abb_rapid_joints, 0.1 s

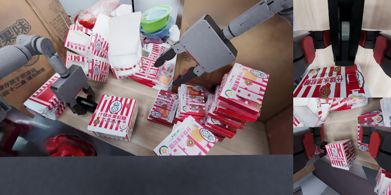R joints 28 71 120 74 -5 33 27, 632 -98 313, 28 50 -82, -41 -71 -57, 106. L joints 10 73 3 -31 90 -79 97, 613 394 31, 0 0 -100, 92 -40 0, 52. Torso joints 582. Base. Head 0 54. Camera 137 0 801, 58 1 -82, -1 -100 -1
T_ROB_R: MoveAbsJ [28.5,71.2,119.6,74.5,-4.5,33.0,27.1], vmax, fine, tool0;
T_ROB_R: g_MoveTo 106.0;
T_ROB_L: MoveAbsJ [10.0,72.6,3.0,-30.6,89.8,-78.9,97.3], vmax, fine, tool0;
T_ROB_L: g_MoveTo 51.7;
Set_torso [581.7];
Set_base [0.0,0.0,0.0];
Set_head [0.0,54.4];

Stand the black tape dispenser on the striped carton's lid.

T_ROB_L: MoveAbsJ [9.8,72.6,2.9,-30.7,89.8,-79.2,97.2], vmax, fine, tool0;
T_ROB_L: g_MoveTo 41.0;
Set_head [0.0,54.3];
